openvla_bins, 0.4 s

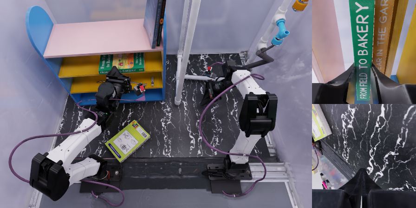R 234 -8 968, -66 35 67, 75 18 64, 0. L -175 -146 838, 20 -82 54, 3 55 83, 22. Camera 963, -3 -51 -86

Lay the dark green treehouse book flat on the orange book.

128 128 128 128 128 128 0 128 128 128 128 128 128 0
